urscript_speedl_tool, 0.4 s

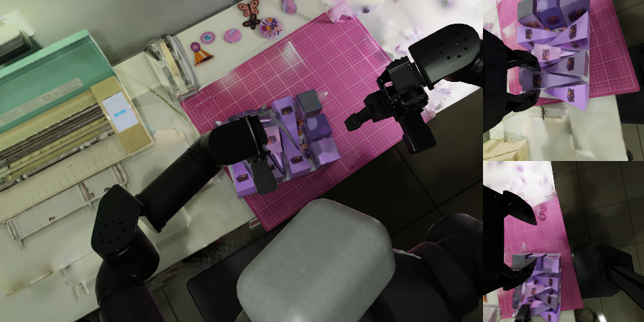R 314 979 309, 1 100 0, -93 1 -36, 84. L 5 1083 285, -7 98 21, -94 0 -33, 47. Camera 1140, 0 98 21, 100 0 0

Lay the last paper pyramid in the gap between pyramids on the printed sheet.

speedl(in_tool([0.000, 0.000, 0.000, 0.00, 0.00, 0.00]), a=5) # right
rq_move(22) # right
speedl(in_tool([0.010, 0.001, 0.040, 0.00, 0.00, 0.00]), a=5) # left
rq_move(136) # left
